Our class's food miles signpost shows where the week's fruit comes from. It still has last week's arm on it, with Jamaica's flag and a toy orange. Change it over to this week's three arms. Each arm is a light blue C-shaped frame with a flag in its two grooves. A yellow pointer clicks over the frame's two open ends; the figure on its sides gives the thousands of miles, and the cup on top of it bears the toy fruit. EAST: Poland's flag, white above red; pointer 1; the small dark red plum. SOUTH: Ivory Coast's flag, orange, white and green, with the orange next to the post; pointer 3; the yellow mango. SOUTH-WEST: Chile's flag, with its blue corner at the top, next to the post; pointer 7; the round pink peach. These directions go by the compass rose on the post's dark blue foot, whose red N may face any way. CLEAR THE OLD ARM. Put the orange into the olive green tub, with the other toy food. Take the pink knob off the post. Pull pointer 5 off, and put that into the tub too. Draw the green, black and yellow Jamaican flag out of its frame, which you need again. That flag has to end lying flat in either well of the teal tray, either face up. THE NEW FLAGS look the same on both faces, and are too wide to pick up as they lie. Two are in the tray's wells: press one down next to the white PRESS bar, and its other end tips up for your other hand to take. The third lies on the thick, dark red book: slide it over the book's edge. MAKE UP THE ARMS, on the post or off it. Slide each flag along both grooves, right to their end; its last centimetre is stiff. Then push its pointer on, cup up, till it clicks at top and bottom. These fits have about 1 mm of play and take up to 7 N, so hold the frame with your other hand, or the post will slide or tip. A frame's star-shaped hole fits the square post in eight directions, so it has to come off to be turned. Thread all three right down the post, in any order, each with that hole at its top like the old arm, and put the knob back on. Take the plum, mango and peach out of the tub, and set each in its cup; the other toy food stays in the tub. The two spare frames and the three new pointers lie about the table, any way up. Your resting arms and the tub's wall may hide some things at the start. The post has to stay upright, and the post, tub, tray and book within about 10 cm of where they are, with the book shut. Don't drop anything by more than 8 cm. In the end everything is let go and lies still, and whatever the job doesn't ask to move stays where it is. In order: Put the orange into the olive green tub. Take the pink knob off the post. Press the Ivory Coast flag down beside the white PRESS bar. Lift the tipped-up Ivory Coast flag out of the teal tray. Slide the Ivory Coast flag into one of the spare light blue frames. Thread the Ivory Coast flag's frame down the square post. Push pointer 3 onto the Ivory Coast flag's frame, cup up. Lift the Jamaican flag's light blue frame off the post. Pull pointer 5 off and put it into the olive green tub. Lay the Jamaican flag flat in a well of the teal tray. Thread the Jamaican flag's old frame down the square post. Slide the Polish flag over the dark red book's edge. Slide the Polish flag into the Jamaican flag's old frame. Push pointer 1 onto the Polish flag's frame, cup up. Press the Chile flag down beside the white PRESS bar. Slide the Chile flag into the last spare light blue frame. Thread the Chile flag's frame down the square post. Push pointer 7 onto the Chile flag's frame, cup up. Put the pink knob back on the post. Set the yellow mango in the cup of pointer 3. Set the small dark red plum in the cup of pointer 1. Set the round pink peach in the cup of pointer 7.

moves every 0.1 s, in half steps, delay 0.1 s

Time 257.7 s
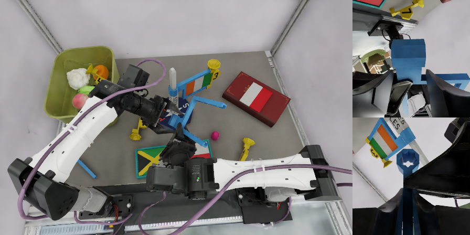C563 R502639309482542589420441511014 L503638315570571499546455577055

L504510506
L502508504
L500506502
hold
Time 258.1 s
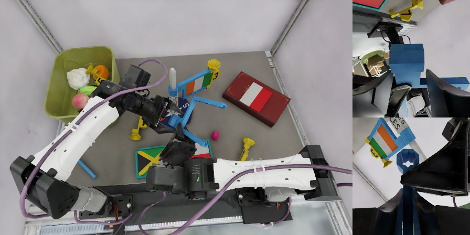C563 R502639309482542589420441511014 L504640316570571499546456577055

hold
hold
L498500498498500500460
L498500498498500500460
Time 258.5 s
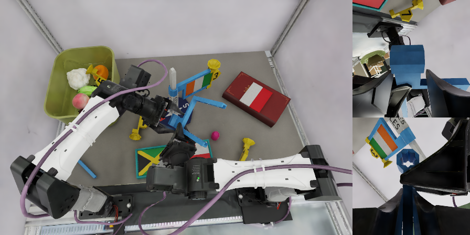C563 R502639309482542589420441511014 L504640316570571499546456577045

L498500498498500500460
L500498500500500500463
L500498500500500500463
L500498500498500500463
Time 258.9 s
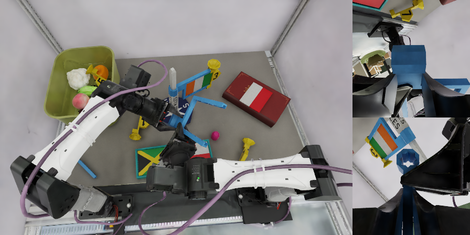C563 R502639309482542589420441511014 L504640316570571499546456577038

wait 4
R500502500500500500515
R500502500500500500515
R500502500500500500514
L500492500
L500486500
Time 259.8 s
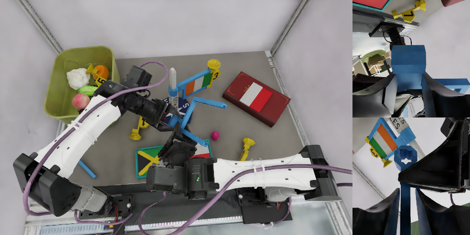C563 R502639309482542589420441511028 L504641316569572497547459578038

L500486500
L500486500
R513502485500504498500 L500486500
R528504470498508496500 L500488500
R522504444494508496500 L500488500
R516504425490506497500 L500490500
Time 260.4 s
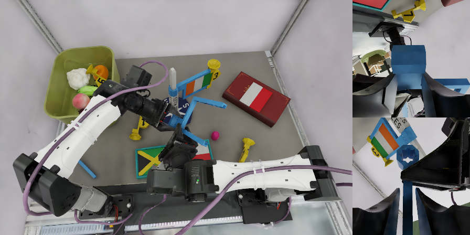C563 R503639307483542589420441512028 L504641316569572497547458578038

R516510415480502500500 L500490500
R527518412472500502500 L500494500
R552524424460502505500
R565528435451502506500
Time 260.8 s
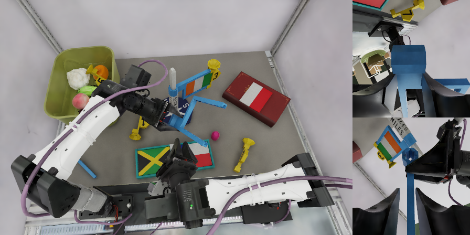C563 R502639292478549584422440515028 L504640316570572498546457577038

R578524448445506510500
R584512454443506516500
R585506458443508518500
R579510458443508518500
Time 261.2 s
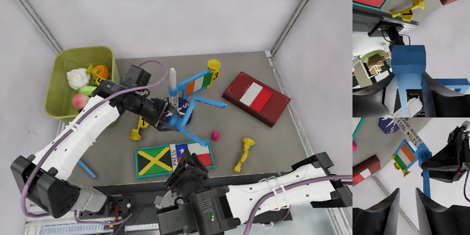C563 R511638285473564571429437530028 L504640316570572498546457577038

R573510461444508518500
R567508465446510518500
R564502471448512522500
R562496477450512524500
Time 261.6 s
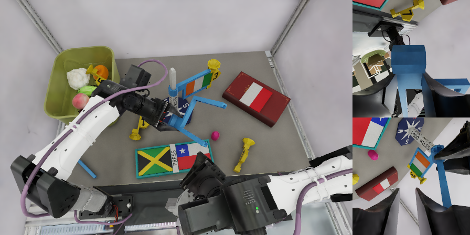C563 R519635282465575557439436547028 L504640316570572498546457577038

R557488484452516526500
R555482492454520529500
R550478502458524529500
R544470507461528533500
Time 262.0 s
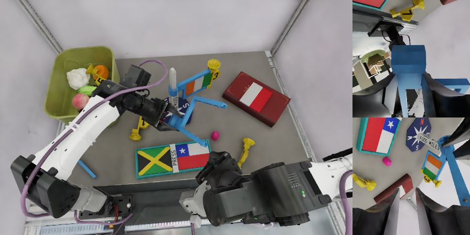C563 R526630282457578546454437563028 L504640316570571498546457577038

R543464515465530533500
R541462519467534534500
R540462525471536534500
R540462527476538532500
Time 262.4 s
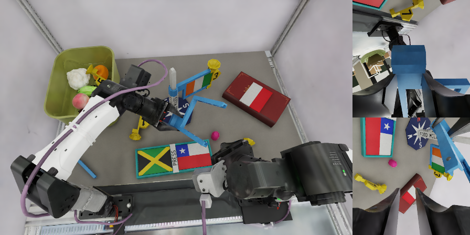C563 R532622288451574545478439576028 L504639316570571498546456577038

R540464531478540532500
R538464533479540533500
R537466537484542531500
R535466537486542529500
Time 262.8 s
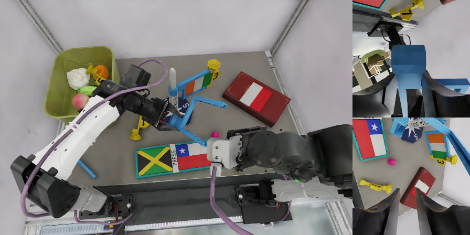C563 R539616295451569553505441581028 L504639316570571498546456577038

R526474528488534525500
R519484517489526519500
R510494507489518513500
R506494504491514513500
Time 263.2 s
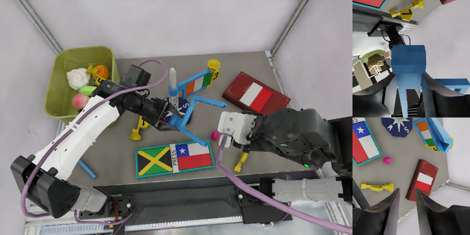C563 R543612301454566560523444580028 L504639316570571498546456577038

R506494504491512511500
R508496507491512509500
R505494508493512510500
R502498502493508510500
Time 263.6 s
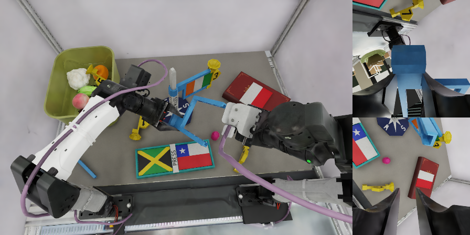C563 R545610303456565562530445578028 L504639316570571498546456577038

R498502498493504508500
R494502494494502506500
R494502496494500506500
R494502496494500506500
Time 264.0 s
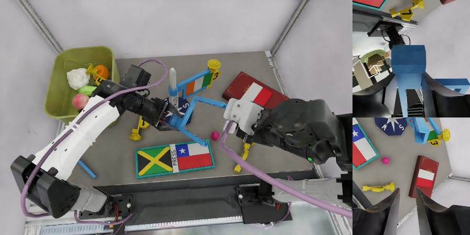C563 R545610303457565563533446578028 L504639316570571498546457577038

R496502494494500506500
R492502493494498506500
R492502495496498504500
R496500496
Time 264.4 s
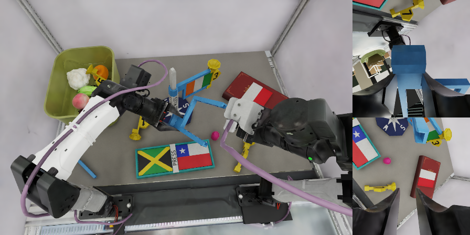C563 R545610303456565562534448578028 L504640316570571498546457577038

R496500498
hold
R511492519500516506500
R523486536499532510500
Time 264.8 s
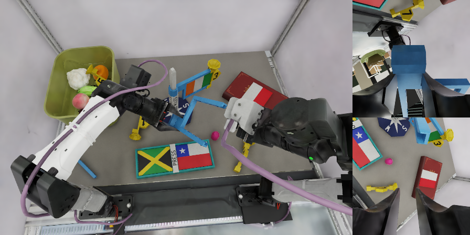C563 R545610303456565561534449579028 L504640316570571498546457577038

R534482553497544512500
R536484557497548514500
R534492559497550510500
R528502558495548508500
